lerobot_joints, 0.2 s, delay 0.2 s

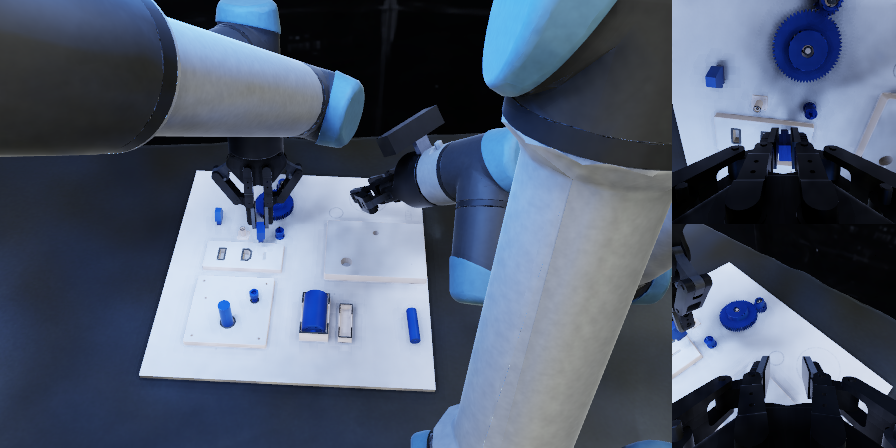R joints -193 -72 143 -195 -57 -40, 505 -93 94, 58 43 -69, 59 -80 0, 30. L joints -211 -66 104 -113 -97 -29, 495 71 66, -27 3 -96, -3 -100 -2, 11. Camera -101 42 717, 65 -9 -75, -12 -99 2
{"right_j1.pos": -193.4, "right_j2.pos": -72.3, "right_j3.pos": 143.2, "right_j4.pos": -194.7, "right_j5.pos": -56.6, "right_j6.pos": -39.5, "right_grip.pos": 35, "left_j1.pos": -211.3, "left_j2.pos": -66.4, "left_j3.pos": 104.0, "left_j4.pos": -113.1, "left_j5.pos": -96.9, "left_j6.pos": -28.8, "left_grip.pos": 13}

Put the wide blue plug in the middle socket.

{"right_j1.pos": -193.4, "right_j2.pos": -72.3, "right_j3.pos": 143.2, "right_j4.pos": -194.7, "right_j5.pos": -56.6, "right_j6.pos": -39.5, "right_grip.pos": 36, "left_j1.pos": -209.8, "left_j2.pos": -67.7, "left_j3.pos": 105.9, "left_j4.pos": -111.3, "left_j5.pos": -97.2, "left_j6.pos": -19.8, "left_grip.pos": 1}
